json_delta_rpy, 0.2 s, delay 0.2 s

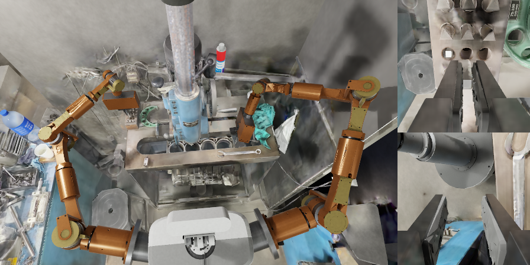R 361 -205 162, -40 25 -88, 89 -11 -44, 20. L 621 334 109, 0 0 -100, 0 -100 0, 5. Camera -84 -1 1084, 49 -3 -87, -8 -100 -1

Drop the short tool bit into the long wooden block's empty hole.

{"left": {"position": {"x": 0.3, "y": -0.1, "z": -3.8}, "grip": 0.00}}
